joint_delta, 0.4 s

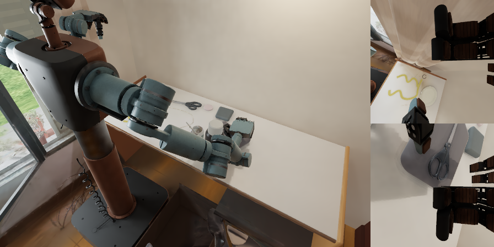R joints 133 -47 -20 33 -88 -60 6, 524 -525 84, 9 -1 -100, -94 31 -9, 111, tips -76 -53 120, -107 -175 113, -85 -192 106, -14 -82 62, 5 -92 53. L joints -132 -97 -75 129 -139 92 -1, 461 400 499, -3 1 -100, 68 74 -1, 147, tips -81 47 121, -118 210 87, -92 222 82, -12 82 61, 8 92 53. Camera -352 -734 928, 63 40 -67, 54 -84 0

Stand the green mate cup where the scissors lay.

R563589509664495548433503t500500500i500501500m500501500 L500500500500500500500501i500500500l500500500
